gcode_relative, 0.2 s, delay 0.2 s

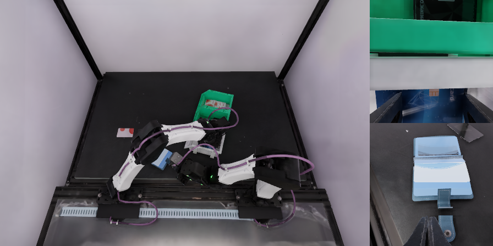R 120 66 72, 42 70 -58, 86 -51 0, 0. L 270 -108 36, 30 -15 -94, -26 -96 8, 53. Camera -182 -3 965, 51 3 -86, 2 -100 -2

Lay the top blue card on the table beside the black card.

T2 G91 G1 X0.9 Y0.1 Z-1.0 A0.0 B0.0 C0.0 S68.2
